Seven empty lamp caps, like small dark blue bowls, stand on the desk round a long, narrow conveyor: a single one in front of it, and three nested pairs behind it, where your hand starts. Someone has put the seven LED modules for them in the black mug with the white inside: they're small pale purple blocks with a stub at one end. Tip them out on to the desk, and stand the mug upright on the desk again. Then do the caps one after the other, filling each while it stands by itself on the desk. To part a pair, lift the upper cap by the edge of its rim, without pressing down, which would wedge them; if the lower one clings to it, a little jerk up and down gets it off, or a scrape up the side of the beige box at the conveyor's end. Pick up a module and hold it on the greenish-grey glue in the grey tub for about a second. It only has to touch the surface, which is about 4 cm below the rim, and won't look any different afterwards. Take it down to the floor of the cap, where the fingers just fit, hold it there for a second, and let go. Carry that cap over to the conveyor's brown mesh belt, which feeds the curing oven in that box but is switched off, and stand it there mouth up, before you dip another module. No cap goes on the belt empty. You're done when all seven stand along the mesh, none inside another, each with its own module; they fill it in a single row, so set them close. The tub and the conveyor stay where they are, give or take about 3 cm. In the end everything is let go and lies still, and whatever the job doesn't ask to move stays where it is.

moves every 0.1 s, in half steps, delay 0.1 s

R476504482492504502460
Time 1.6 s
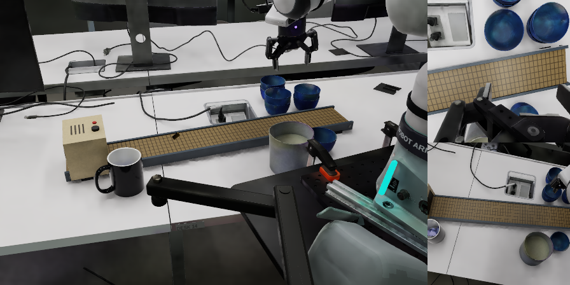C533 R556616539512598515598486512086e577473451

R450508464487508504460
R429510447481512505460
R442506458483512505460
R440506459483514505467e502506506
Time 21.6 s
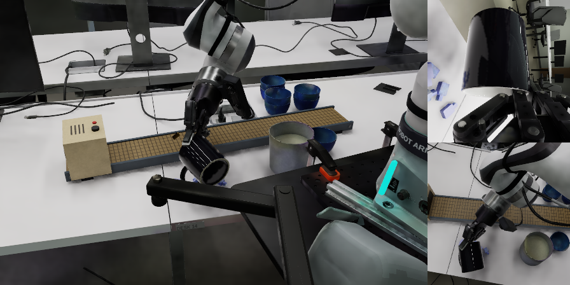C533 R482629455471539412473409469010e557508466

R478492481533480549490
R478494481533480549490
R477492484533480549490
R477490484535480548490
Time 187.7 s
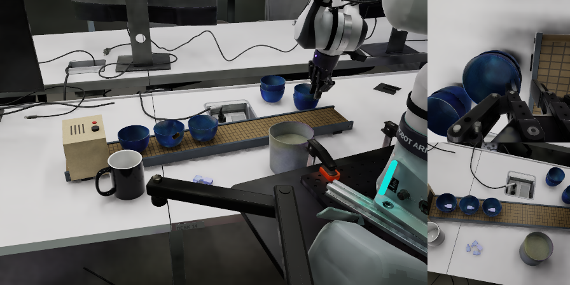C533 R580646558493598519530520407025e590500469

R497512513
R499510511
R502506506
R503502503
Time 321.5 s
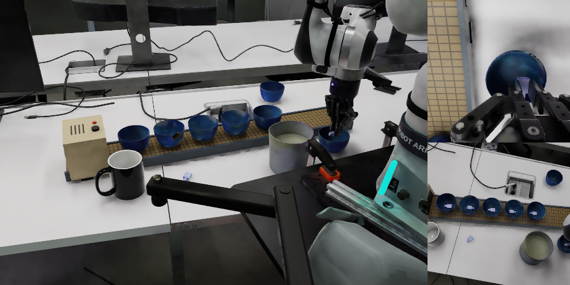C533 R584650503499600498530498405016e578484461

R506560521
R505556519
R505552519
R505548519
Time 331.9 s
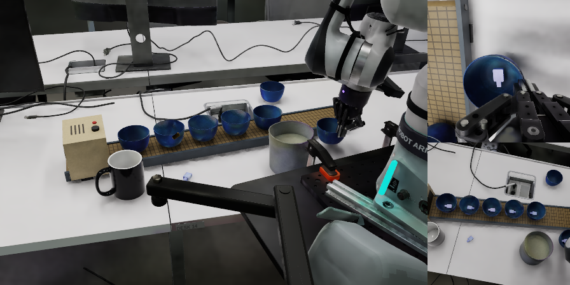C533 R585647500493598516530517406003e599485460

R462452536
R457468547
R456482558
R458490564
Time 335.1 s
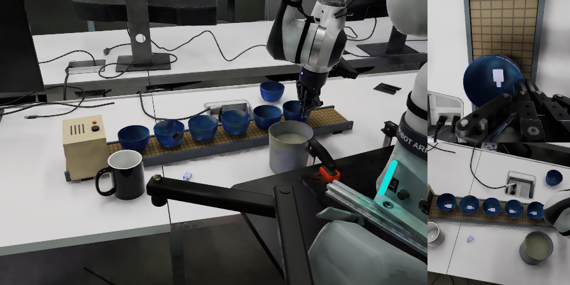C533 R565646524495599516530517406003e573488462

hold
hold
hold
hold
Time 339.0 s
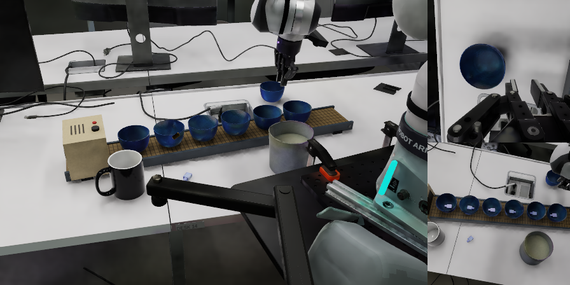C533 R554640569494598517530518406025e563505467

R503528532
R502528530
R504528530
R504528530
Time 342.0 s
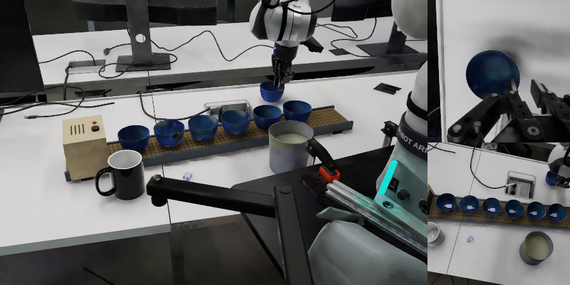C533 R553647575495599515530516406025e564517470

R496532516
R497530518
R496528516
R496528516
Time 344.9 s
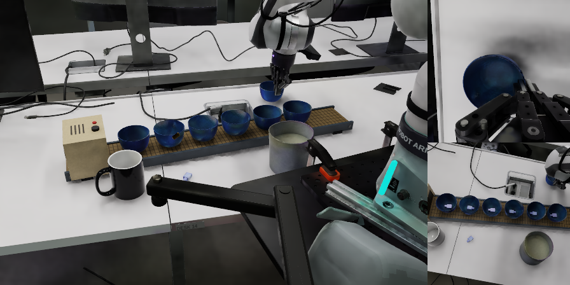C533 R553654578495599516530517406004e565525471

R501500498500500500495
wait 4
R502476493
R506452490
R514430475
R519414464
R530406436
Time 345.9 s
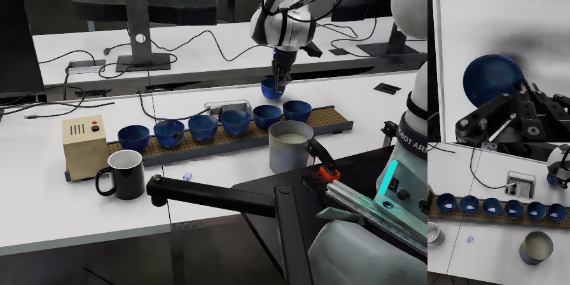C533 R554650577495599516529517406004e565520470

R537406411
R538418393
R534428386
R530438386
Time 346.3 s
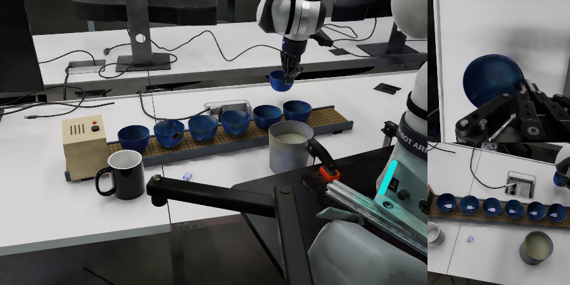C533 R560639568497599516529516406004e566504467

R519450412
R519456414
R522458415
R529458411
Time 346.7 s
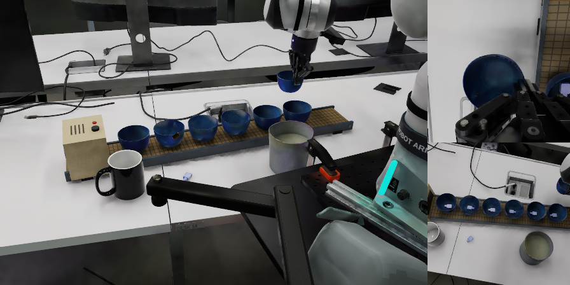C533 R564634556497599515529515406004e567492463

R524462429
R525462426
R524462425
R528464417505498503496
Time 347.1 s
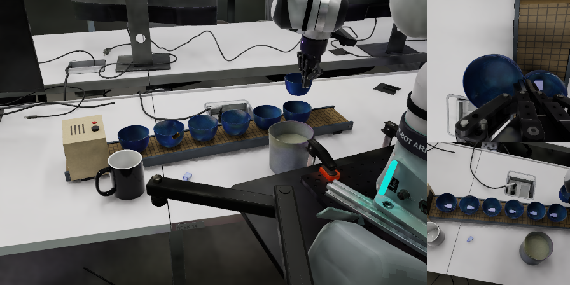C533 R568632545496599514530515406004e570484459

R523468433
R526470430
R527472428
R533474418
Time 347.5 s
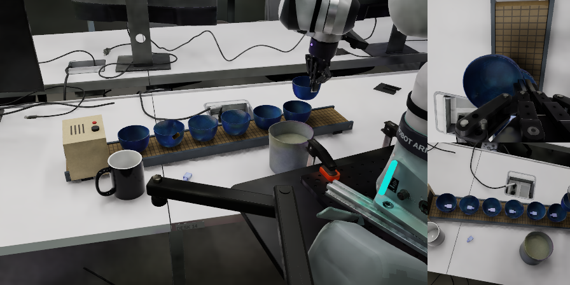C533 R572630532496599514530515406004e574477455

R528474436
R530478436
R531482433
R535488424
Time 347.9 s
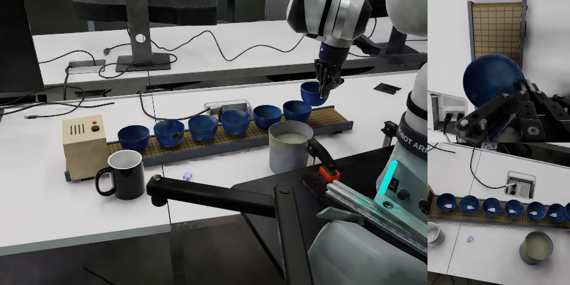C533 R576629521495599514530515406004e579473452

R527488442
R532496443
R532504443
R528506451
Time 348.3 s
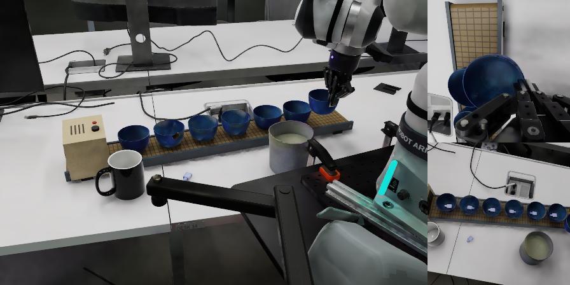C533 R580630511495599514530515406004e584471450

R530522450
R529538454
R526560461
R523574471
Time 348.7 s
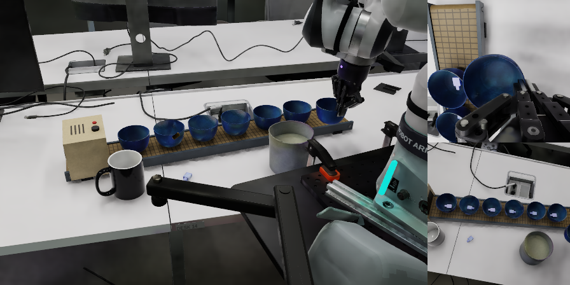C533 R584633501495599515529516406004e591471451

R517570485
R510566499
R505558511
R502552522
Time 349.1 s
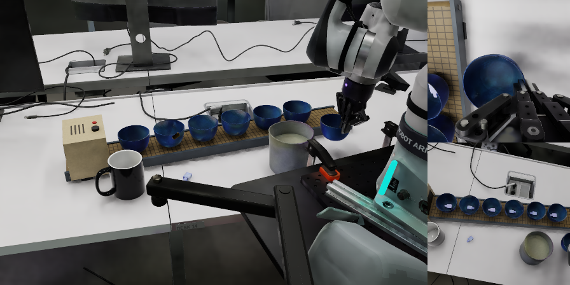C533 R586643494495599514529515406004e598480457

R504546528
R506540527
R508536527
R510532526
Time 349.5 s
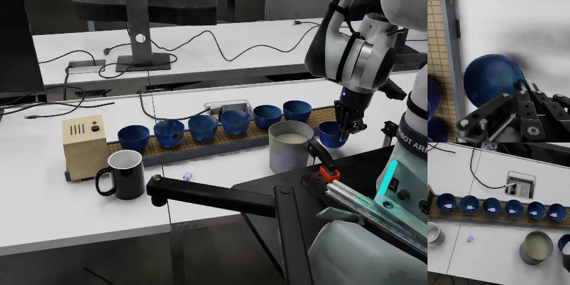C533 R586647493495599514530515406004e599485460

R510532526
R510530526
R511528524
R511524524
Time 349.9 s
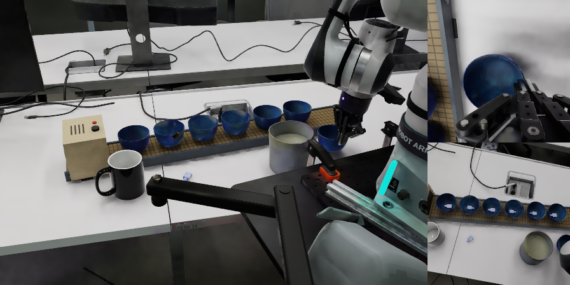C533 R585651493495599514529515406004e600488462

R513518523
R513514523
R513510523
R513510523
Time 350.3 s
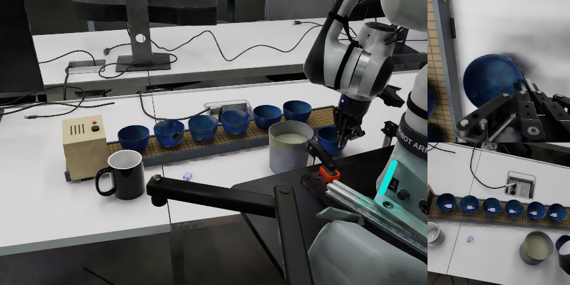C533 R585652493494599514529515406004e600490463

R511510524
R510510520
R508508512
R504506507
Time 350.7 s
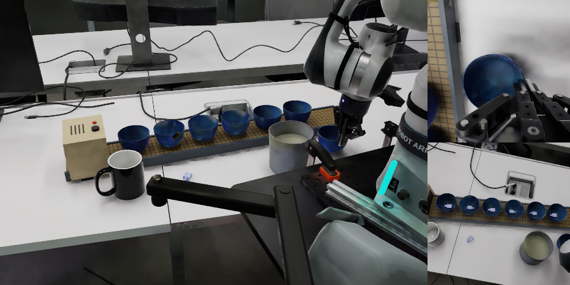C533 R586653496495599516530517406004e601491463

hold
hold
hold
R499496498
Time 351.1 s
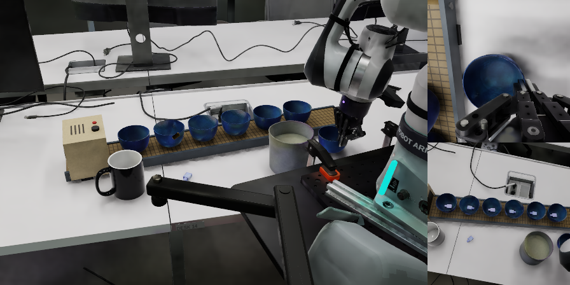C533 R587654497495598517530517406004e602492464

R499496498
R499496498
R499496498
R499496498
R499496498
R499496498
R499496498500500500526
R499496498500500500526
R499496498500500500524
R499496498500500500514
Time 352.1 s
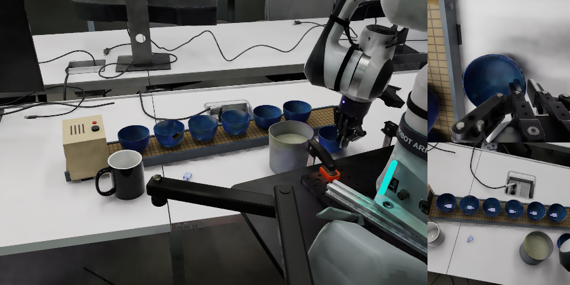C533 R587654497495598517530517406015e602492464

R499496498500500500505
R499496498
R499496498
R499496496
R499498496
hold
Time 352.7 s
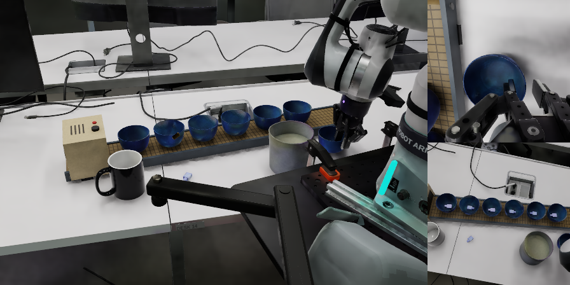C533 R587654497495598517530517406029e602492464

hold
hold
R499466498
R500434494498496501500
R489412491498492499500
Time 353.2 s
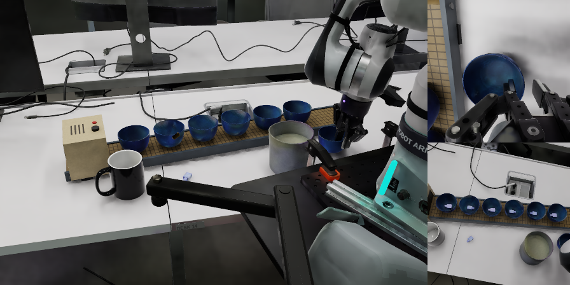C533 R587652496495598517531518406029e601490463

R478400488496488499500
R460404482494486500500
R445412476493484498500
R428428473493484498500
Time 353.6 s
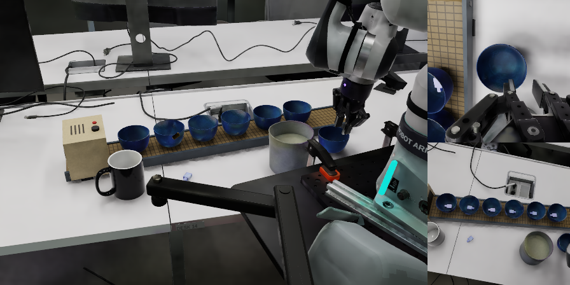C533 R584640496495598517537517409029e597479456

R417442470493484498500
R428458473493488498500
R426470473493490498500
R426478475493488498500
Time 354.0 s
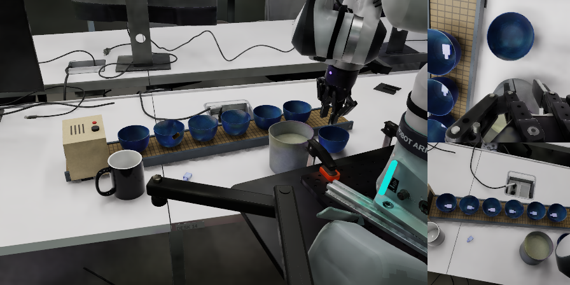C533 R572632493494599515546515413029e586470449

R418482475493488498500
R437486483495492497500
R432490482495492497500
R428494481493490498500
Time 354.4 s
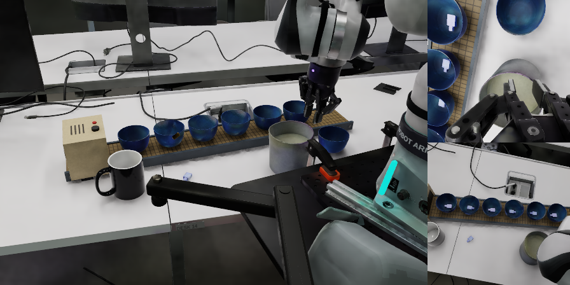C533 R561629489495599513553513416029e575467445

R417498480493488498500
R432498486494492500500
R424502490496492499500
R421506491496490499500
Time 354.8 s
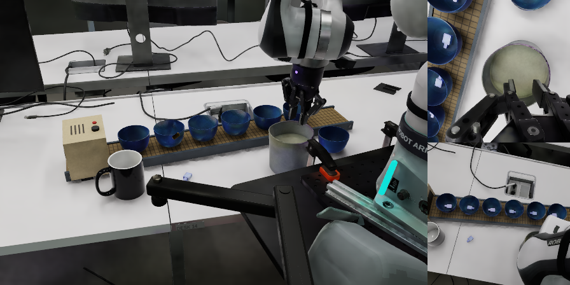C533 R550629485496599511559511420029e566466441

R410510492494488500500
R426510496494492500500
R422514495494492500500
R420520496496492499500
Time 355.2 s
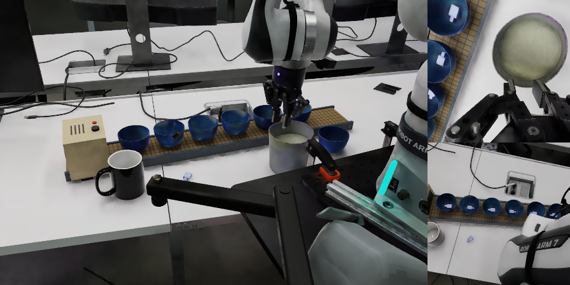C533 R539629482496600509565510425029e559466437

R410524492495488497500
R426526496495492497500
R422532495495490497500
R420536496493490498500
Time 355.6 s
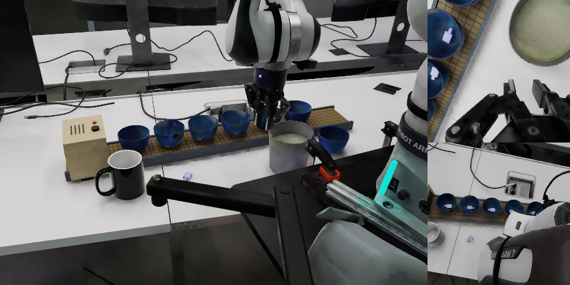C533 R528629479496600508571509430029e552467433

R411540494493488498500
R427538500495490497500
R423540499495490495500
R420544496495488495500
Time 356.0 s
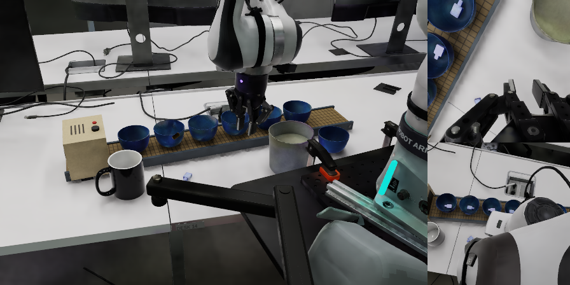C533 R518631477496600506575507434029e546469431

R409546495495486495500
R425542498495490497500
R423546499495490495500
R420548498495488495500
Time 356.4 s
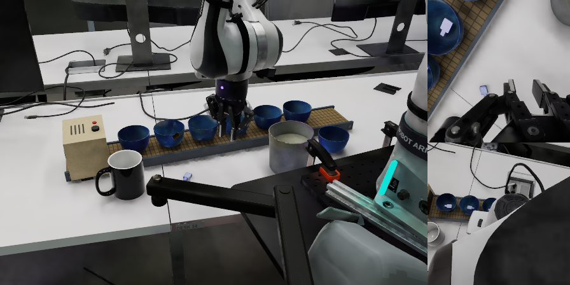C533 R506634473496600504580505440029e539473428

R412552496496486495500
R427546500496488495500
R429550497496490495500
R434552500496490495500
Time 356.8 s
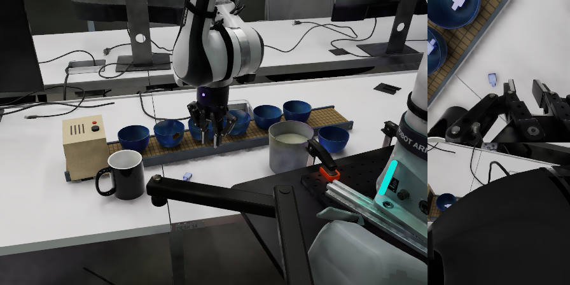C533 R495637471497600503584504446029e533477427

R436552502496490495500
R440550502496492495500
R449546504496492495500
R460540505497494497500
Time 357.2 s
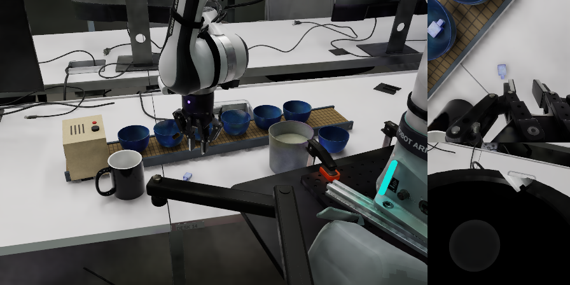C533 R487641469498600502587502451029e529481425

R469538507
R474538505
R476538505497498497500
R476538503497496497500
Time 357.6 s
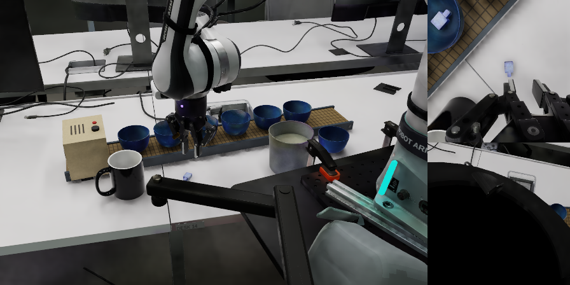C533 R483643469498600502588502453029e526484425

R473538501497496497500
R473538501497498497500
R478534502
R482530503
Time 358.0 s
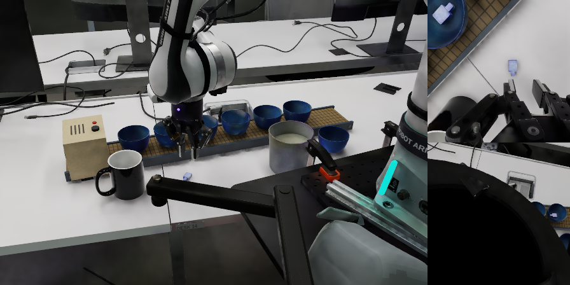C533 R482645469499600501589502455029e525486425

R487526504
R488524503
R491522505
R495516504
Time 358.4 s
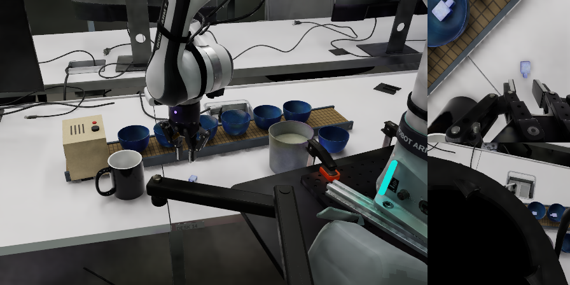C533 R480647469499600500589501455029e524488426

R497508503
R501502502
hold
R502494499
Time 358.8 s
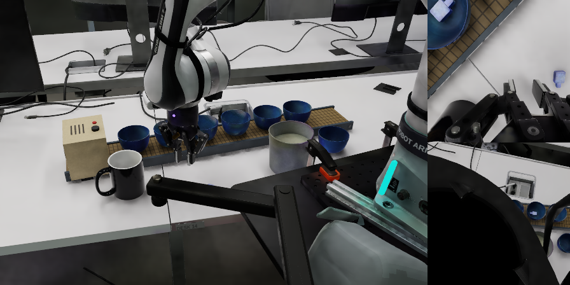C533 R479650469500600500589500455029e523490426

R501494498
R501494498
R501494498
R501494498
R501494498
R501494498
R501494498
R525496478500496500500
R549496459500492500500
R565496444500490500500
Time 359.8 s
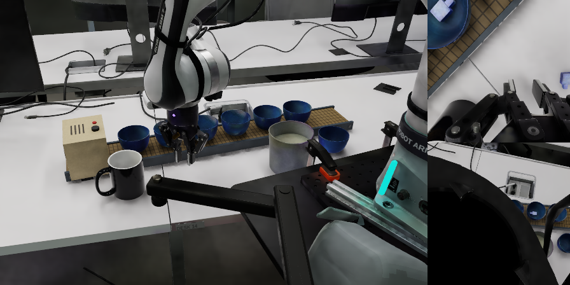C533 R479649469500600500589500455029e523490426

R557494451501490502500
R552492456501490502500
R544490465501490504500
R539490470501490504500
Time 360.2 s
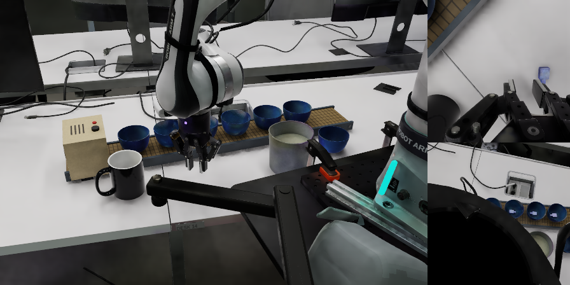C533 R487650462502600500590498457029e524487425

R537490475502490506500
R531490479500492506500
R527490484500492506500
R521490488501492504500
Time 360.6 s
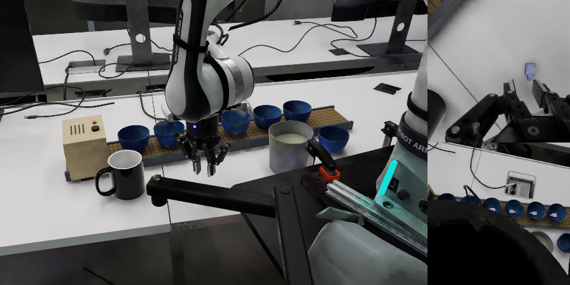C533 R493650457502600500591498459029e525485425

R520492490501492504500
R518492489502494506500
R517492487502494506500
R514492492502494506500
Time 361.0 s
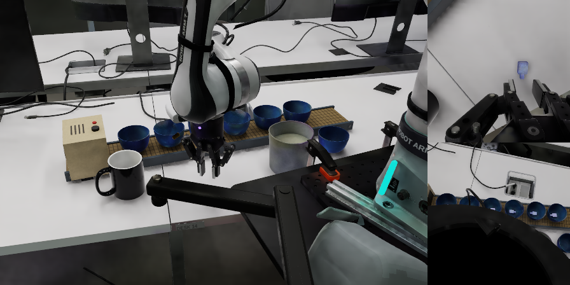C533 R495650456502600499592498461029e526484426

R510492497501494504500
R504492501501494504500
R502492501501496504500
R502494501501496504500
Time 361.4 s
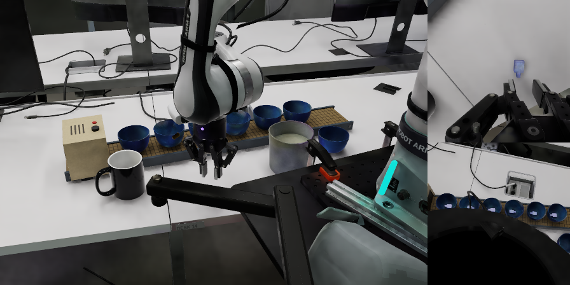C533 R496650455502600499592498461029e526484426

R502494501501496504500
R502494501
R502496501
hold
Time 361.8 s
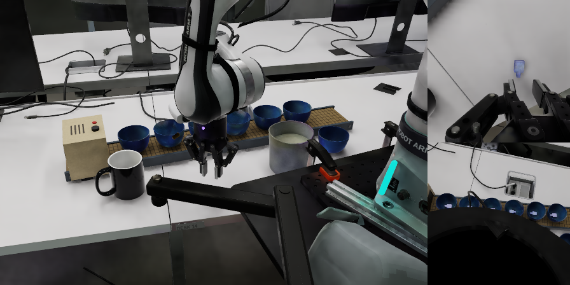C533 R496649455501600500593499463029e527484426

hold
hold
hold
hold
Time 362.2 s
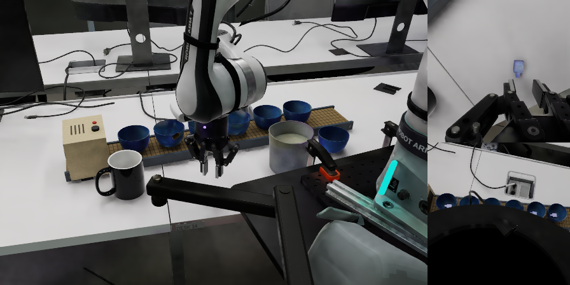C533 R497649455500600500593500463029e528483427

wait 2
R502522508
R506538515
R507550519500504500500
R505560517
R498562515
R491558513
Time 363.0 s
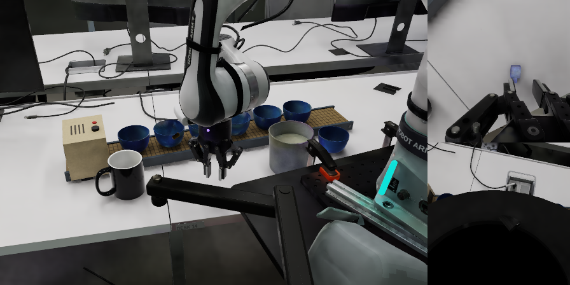C533 R499652456501600500592499462029e527486429

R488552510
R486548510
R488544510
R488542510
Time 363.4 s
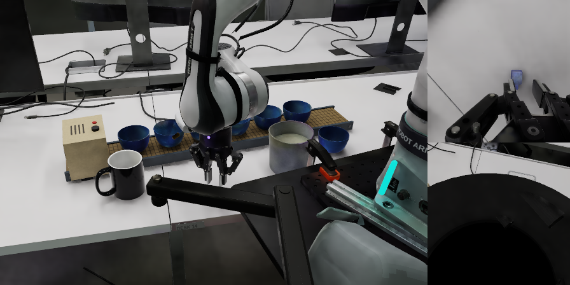C533 R499657456501600500592499461029e526490432

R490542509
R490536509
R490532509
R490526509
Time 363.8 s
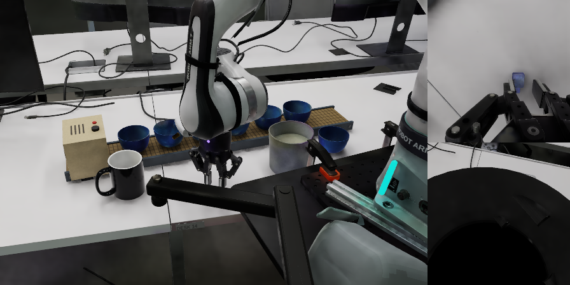C533 R499659456501600500592499461029e525492432

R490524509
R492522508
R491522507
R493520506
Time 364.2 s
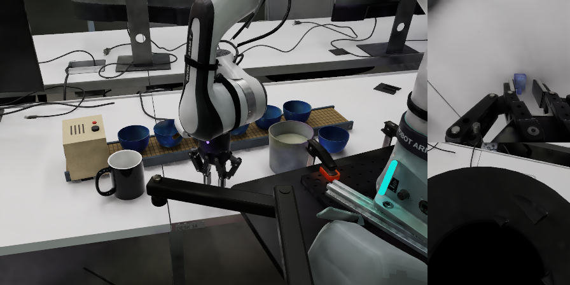C533 R498660457500600500592499461029e525493433

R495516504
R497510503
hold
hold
